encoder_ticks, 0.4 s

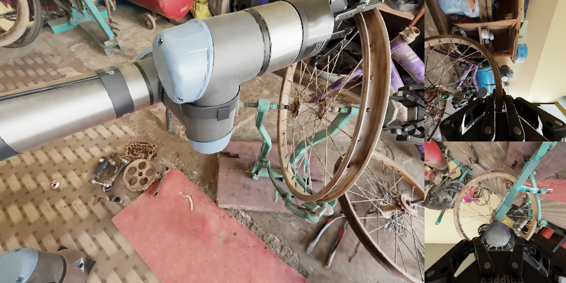R joints -85 -128 -52 -183 169 -36, 588 -273 406, -26 96 1, -81 -22 -55, 66. L joints -123 -104 -85 7 81 -89, 545 -103 615, 75 -66 -3, 1 -3 100, 17. Camera 152 4 751, 54 19 -82, 33 -94 -1
1075,591,1459,-30,3973,1638,66,652,868,1082,2125,2970,1037,17

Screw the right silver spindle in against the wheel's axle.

1076,596,1453,-17,3977,2203,26,652,868,1082,2125,2970,1037,0
